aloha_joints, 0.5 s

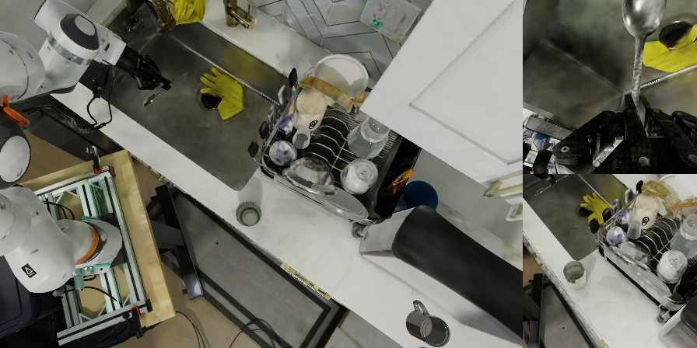R joints 17 9 45 -130 -58 116 110, 369 365 269, 55 -37 -75, 27 93 -26, 12. Camera 473 -203 1171, 8 22 -97, 94 -34 0
[0.288, 0.164, 0.788, -2.270, -1.005, 2.027, 1.920, 0.13]

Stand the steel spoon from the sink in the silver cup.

[0.248, -0.124, 0.725, -2.376, -1.016, 1.939, 1.992, 0.00]
